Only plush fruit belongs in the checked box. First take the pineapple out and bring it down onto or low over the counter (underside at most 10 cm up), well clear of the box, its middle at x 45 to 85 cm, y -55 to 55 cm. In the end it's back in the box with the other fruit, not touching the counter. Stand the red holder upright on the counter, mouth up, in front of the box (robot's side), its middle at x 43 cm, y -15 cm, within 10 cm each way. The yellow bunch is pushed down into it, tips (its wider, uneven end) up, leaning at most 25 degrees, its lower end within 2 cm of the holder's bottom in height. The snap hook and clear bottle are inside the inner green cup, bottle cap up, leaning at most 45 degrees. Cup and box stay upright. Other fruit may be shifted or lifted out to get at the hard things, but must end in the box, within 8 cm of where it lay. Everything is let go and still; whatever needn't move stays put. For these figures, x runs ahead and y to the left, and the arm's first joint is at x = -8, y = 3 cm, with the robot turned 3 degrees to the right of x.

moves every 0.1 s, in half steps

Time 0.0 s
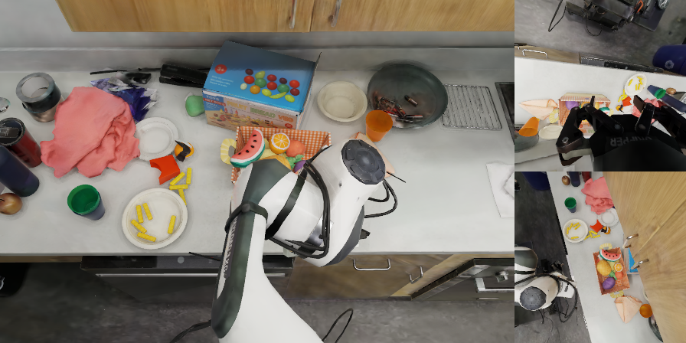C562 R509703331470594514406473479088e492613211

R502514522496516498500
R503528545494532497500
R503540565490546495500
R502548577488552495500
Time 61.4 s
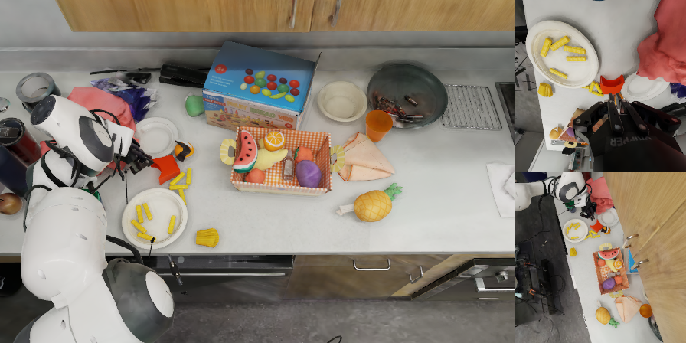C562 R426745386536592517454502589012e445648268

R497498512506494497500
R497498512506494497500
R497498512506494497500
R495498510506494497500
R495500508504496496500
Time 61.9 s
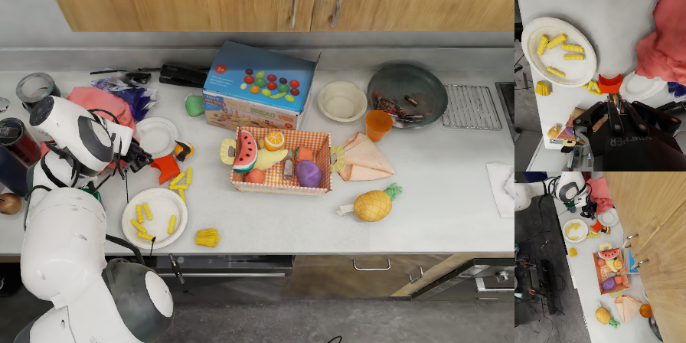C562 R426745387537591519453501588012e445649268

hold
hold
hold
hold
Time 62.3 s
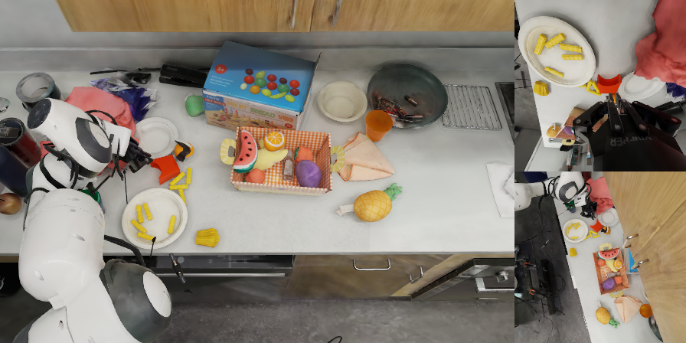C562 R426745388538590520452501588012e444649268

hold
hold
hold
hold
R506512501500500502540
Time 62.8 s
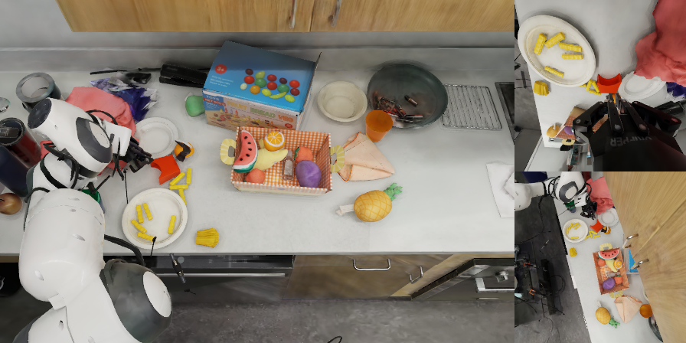C562 R426745388538590520452501588013e444649268

R512522501500500502540
R518534504500502502540
R524542504500502502540
R526546505500504502540
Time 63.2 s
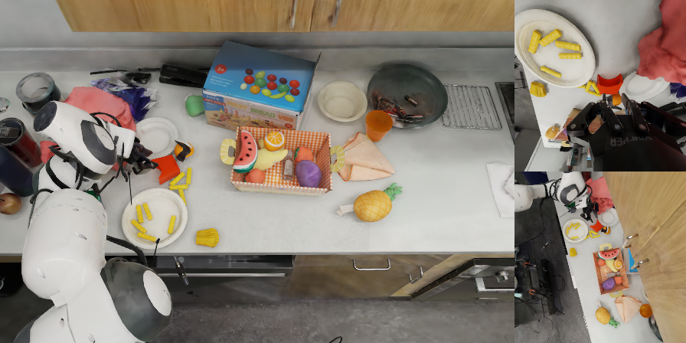C562 R428749389538590520452500588045e444650269

R525548507498504502540
R523548506498502502539
R519546506498502504531
R515542506500502504522
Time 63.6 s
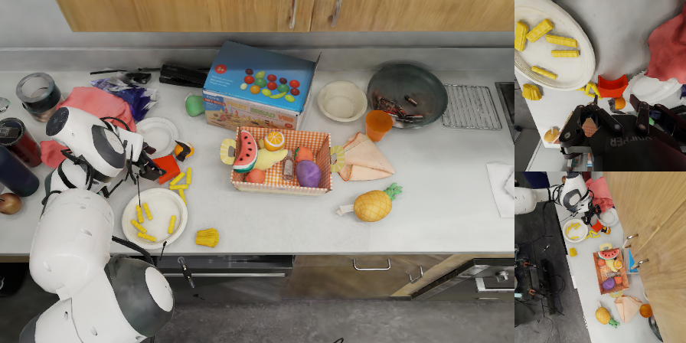C562 R431755390539590520453501588080e444653271

R514536505500502504513
R510530503
R508526501
R508524501
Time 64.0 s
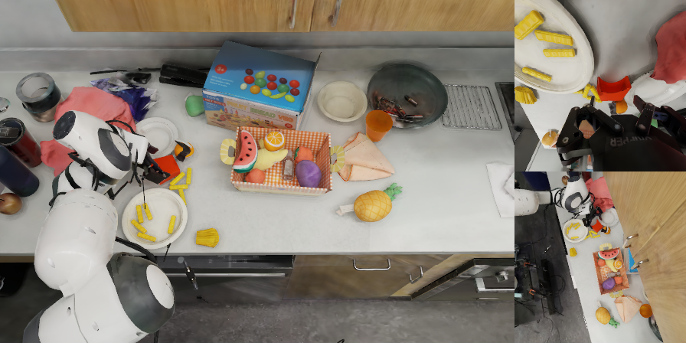C562 R433759391539590520453501588089e444655272

R508522501
R508522501
R506520501
R504514498
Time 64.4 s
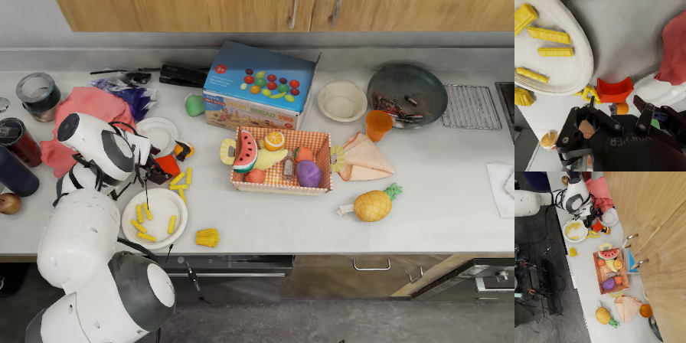C562 R434762391539590521453501588089e444656273

R502510498497502506500
R500506498497502506500
R500506498497502506500
R498506498497502506500
R498504498
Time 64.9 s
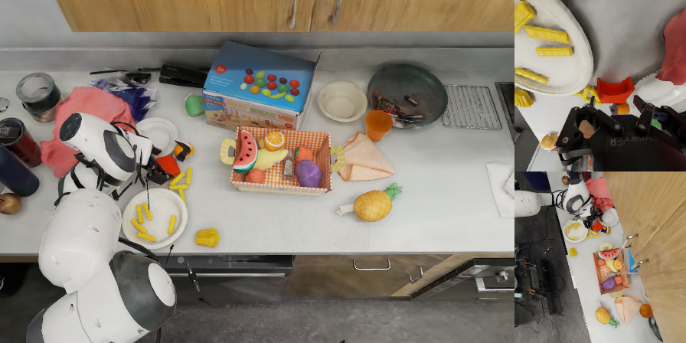C562 R434762391539590520454500589089e444656273

R496504498
R496504498
R496502498
hold
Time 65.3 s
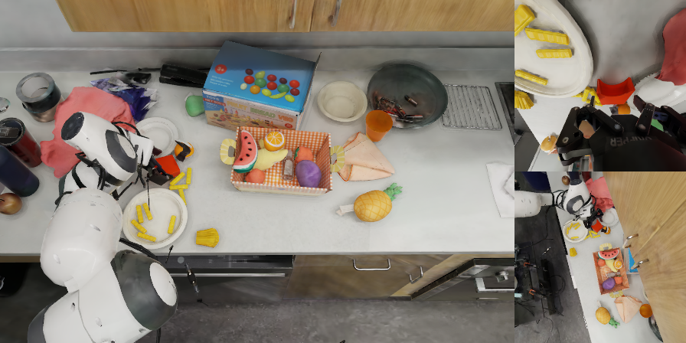C562 R434763391538591519455500589089e444656274

hold
hold
R500498500500498500460
R500498500500498500460
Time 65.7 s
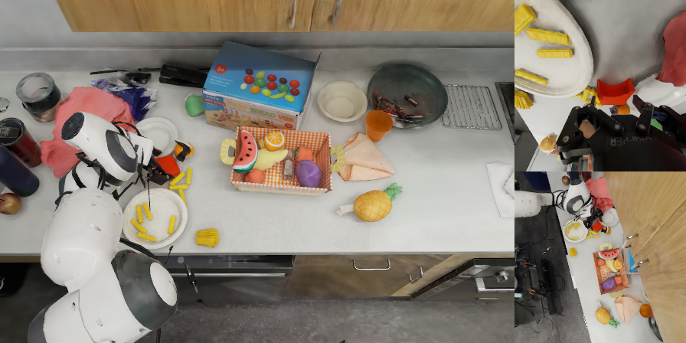C562 R434763391537591519454500589082e445656274

R500498500500500500460
R500498498500500500460
R500498498500500500460
R500498498500500500460
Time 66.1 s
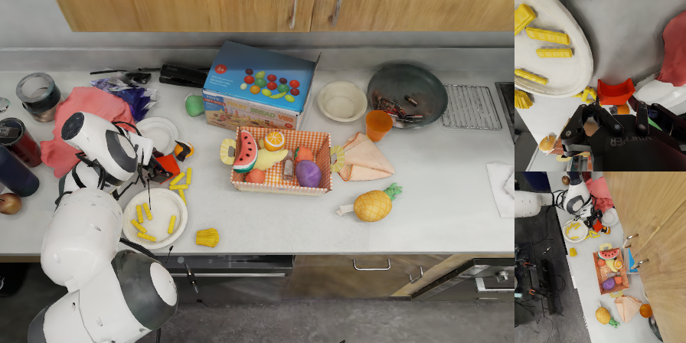C562 R434763391537591519453500588069e445656274

R500498498500500500460
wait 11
R491470491
R480440484
R497418453497504512490
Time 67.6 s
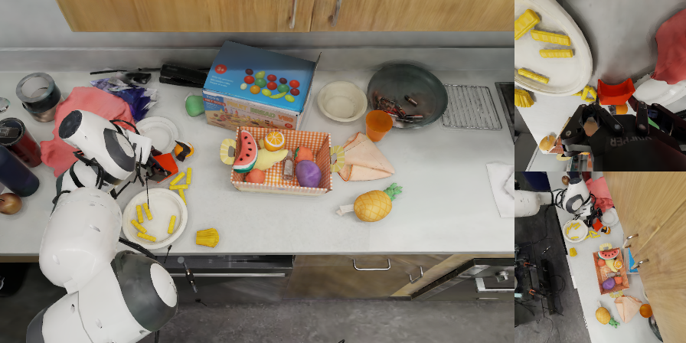C562 R432759391536591520453499588069e446653272

R520408424492508523490
R544420404489510531490
R559436398486510535490
R563450400488510537490
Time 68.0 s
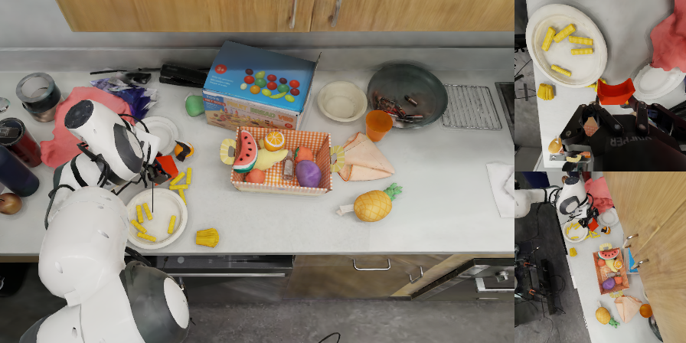C562 R437748381525596515458497591069e453640265

R546470422493508527490
R544474426493508527490
R542474426493508529490
R548472423492508533490
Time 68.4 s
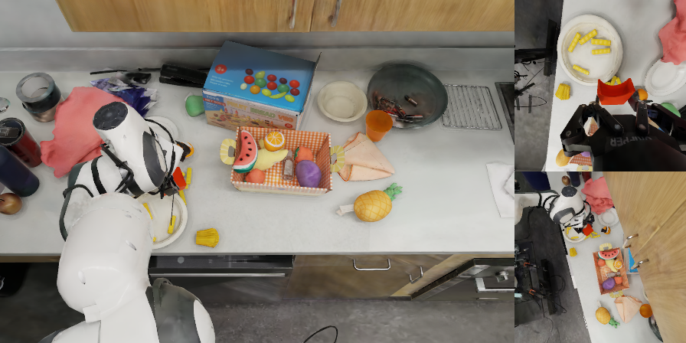C562 R444744371511599510462495592069e462630258

R542474442495508526490
R548468441495508528490
R547466439495510530490
R551464433494510534490
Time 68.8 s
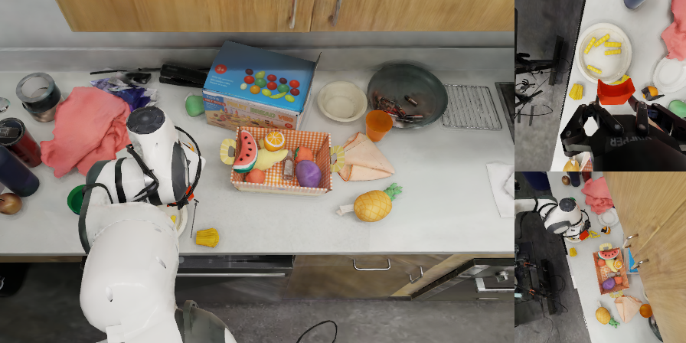C562 R451740362498600506466494594069e470623251

R543472450497510526490
R551472451497510526490
R556472449495510530490
R562474448493512531490
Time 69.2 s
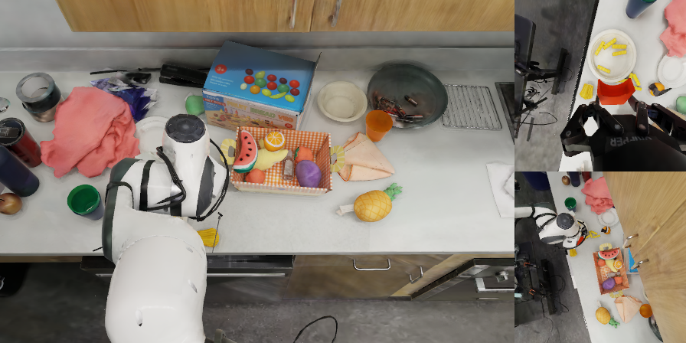C562 R458736354484599504470491595069e477619244

R576476448492512535490
R586476451490514537490
R585478455490512535490
R588482463490512535490
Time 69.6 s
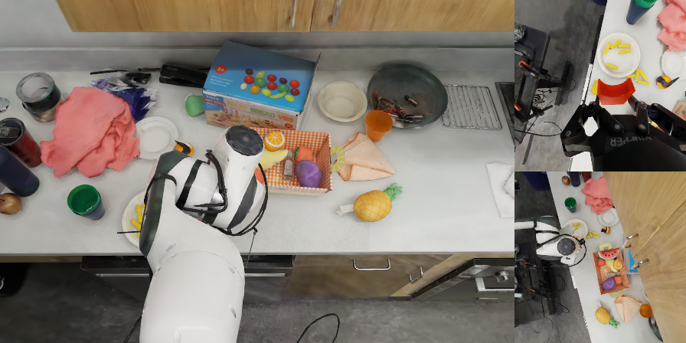C562 R470734346468595501477491597069e484617239

R589488471490512535490
R589492477490512537490
R594498486490514535490
R599504494490514535490
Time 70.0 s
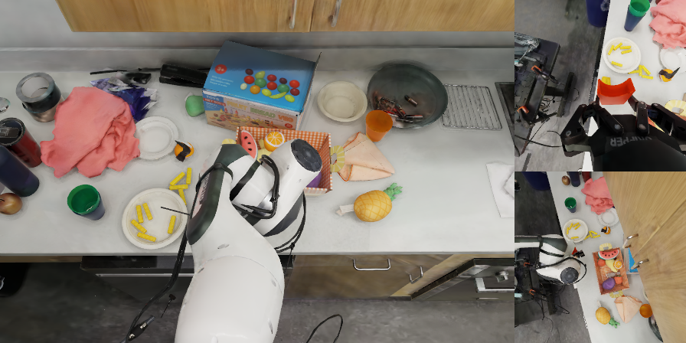C562 R482733340451587499483491598069e488617239

R602510503491512533490
R581510514492510523490
R584512521492508523490
R586514521489508525490
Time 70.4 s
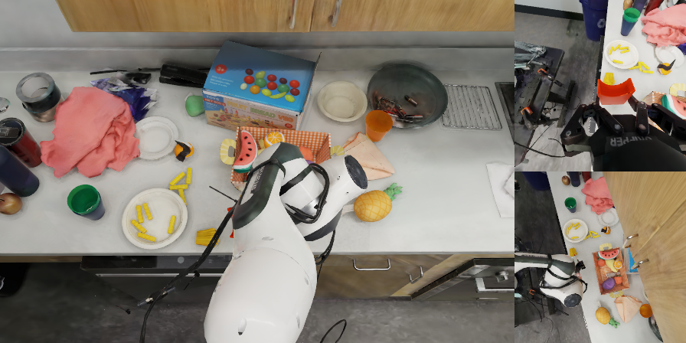C562 R493734337438579500489492599069e491619244

R598514520489510529490
R588514521490508521490
R596516520490508523490
R597516518489508525490
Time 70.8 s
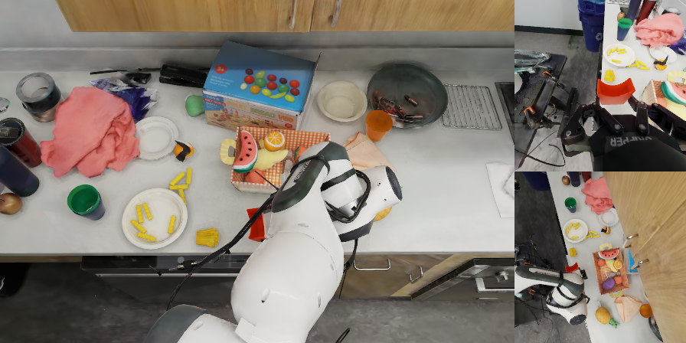C562 R503735335428569500494494600069e495623253

R607518517489510527490
R593518518490508521490
R592534520490506519490
R588548521490504519490
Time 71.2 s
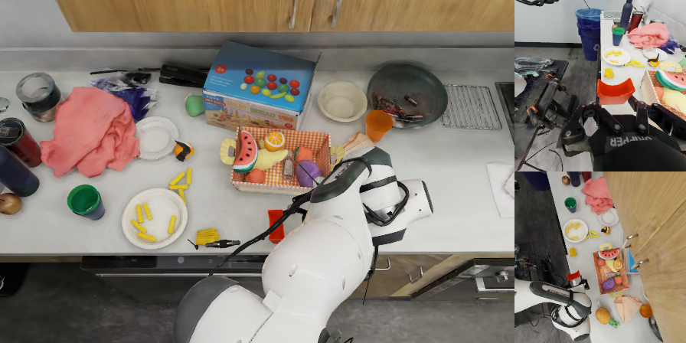C562 R514737335420560502499495600069e501630261

R592560524488504519490
R582576525489502513490
R568584527491500509490
R549582527492498503490
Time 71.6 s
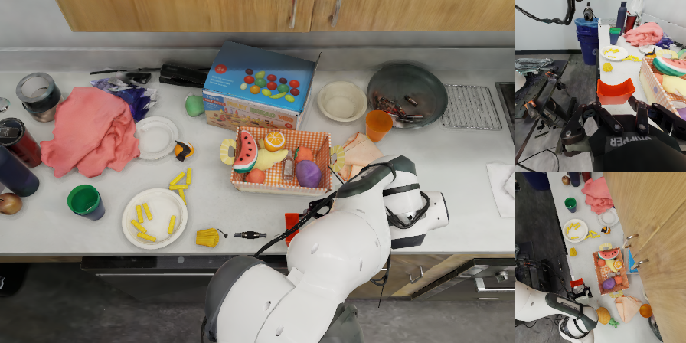C562 R523746336416554503502498600069e508639269

R535570528494498501490
R530556525494498501490
R526540523
R526534519
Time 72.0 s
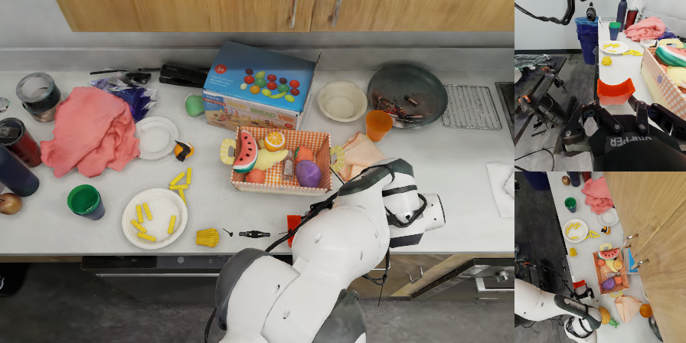C562 R525754337415553502501498600069e511645274

R524530517
R522528516
R521530514
R521530514
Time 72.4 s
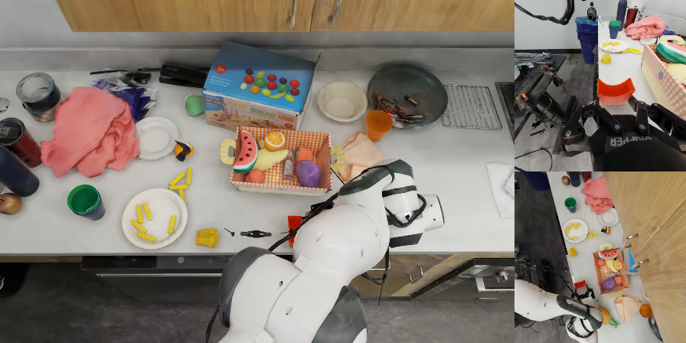C562 R525756338415553502501498600069e512647275

R521532514
R521528514
R521524514
R521518514
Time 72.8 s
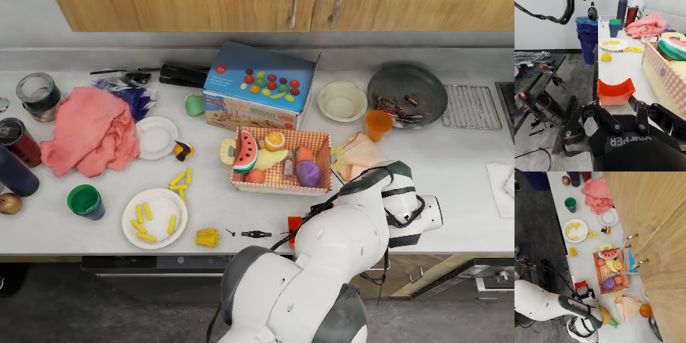C562 R525758338415553501501498600069e512649276

R519514512
R519514512
R519512512
R517512510
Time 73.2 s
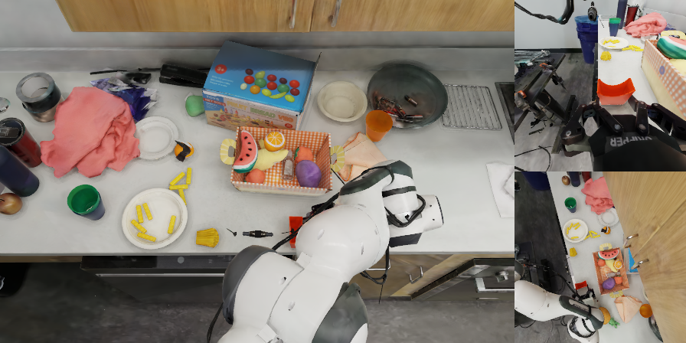C562 R527759339415553501500498600069e513650277

R511508509
R507502507
R504500504
hold
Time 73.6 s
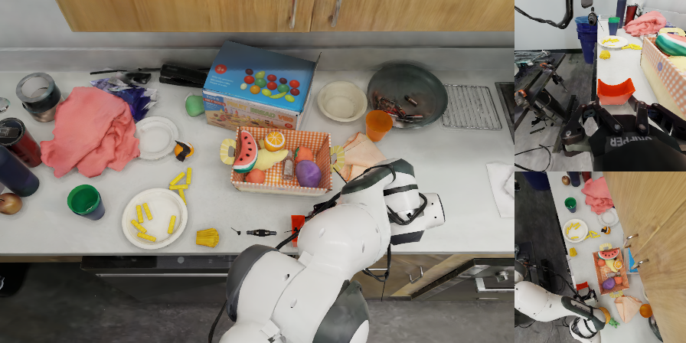C562 R528760340415553500500500600069e514652278

hold
hold
hold
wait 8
R496498498500500498520
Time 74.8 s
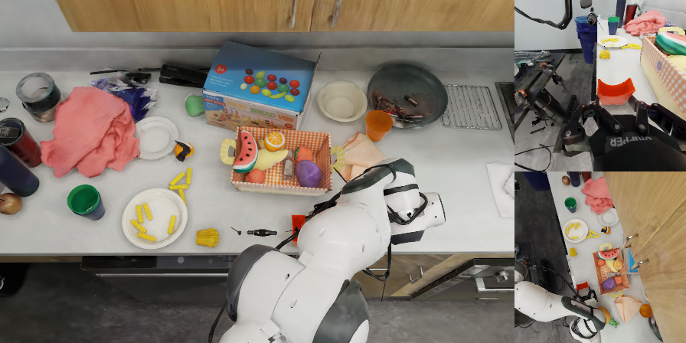C562 R528760340415553500501500600069e514652278

R496498498500500498520
R496498498500500498520
R498498500500500498513
R498498500500500498505
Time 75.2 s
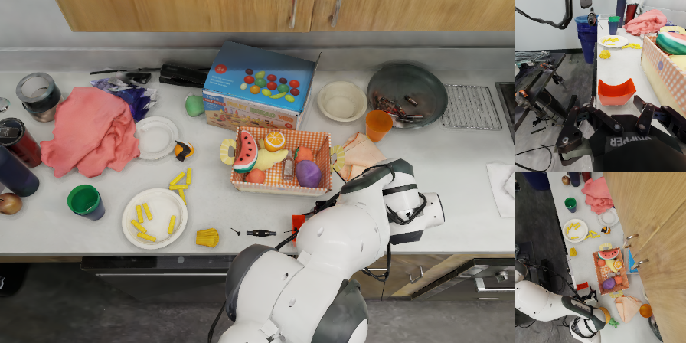C562 R528760340415553500501501600088e513652278

hold
hold
hold
hold
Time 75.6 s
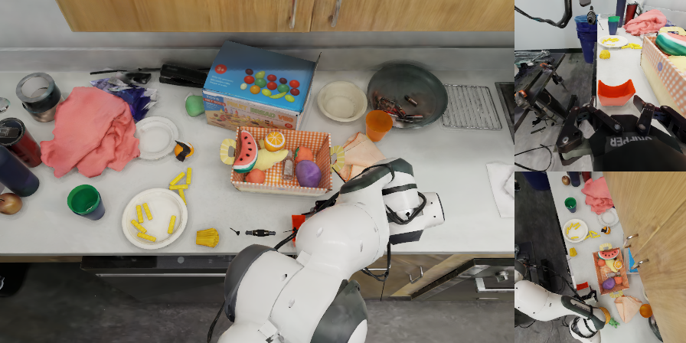C562 R528760340416554500501500600088e513652278

hold
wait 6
R506464501
R512428499
R494402499
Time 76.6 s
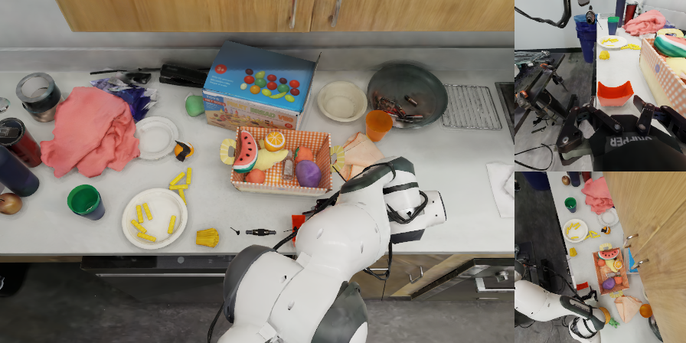C562 R528757340416554501501500600088e512649276

R474386497500498496500
R440414494499498494500
R413448489499498492500
R397482487497498490500
